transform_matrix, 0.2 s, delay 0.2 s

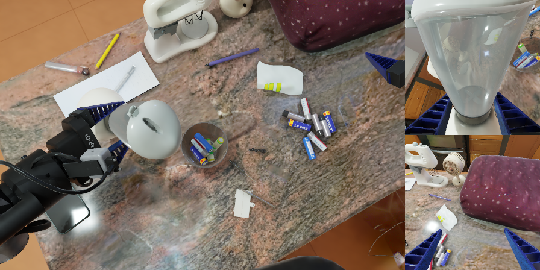R 434 -412 218, 74 31 -60, 38 -92 -2, 103. L 431 83 163, 45 -83 -33, -75 -15 -65, 61. Camera 180 7 886, 25 -7 -97, -26 -96 0
right matrix: 0.560 0.381 0.735 0.434 0.217 -0.924 0.314 -0.412 0.800 -0.016 -0.600 0.218; gripper: 0.103
left matrix: -0.487 -0.749 0.450 0.431 -0.538 -0.149 -0.830 0.083 0.688 -0.646 -0.330 0.163; gripper: 0.061

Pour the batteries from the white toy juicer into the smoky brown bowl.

left matrix: -0.311 -0.864 0.396 0.413 -0.373 -0.273 -0.887 0.095 0.874 -0.424 -0.237 0.154; gripper: 0.020
